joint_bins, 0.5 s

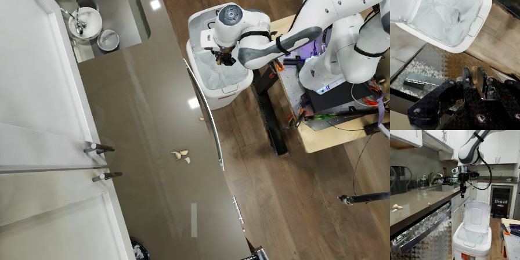R joints -8 -5 -13 -142 1 137 -49, 435 -158 24, 0 2 -100, -48 88 2, 17. Camera 668 222 1149, -4 -11 -99, -95 30 0

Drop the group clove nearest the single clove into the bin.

123 144 121 113 133 159 132 1
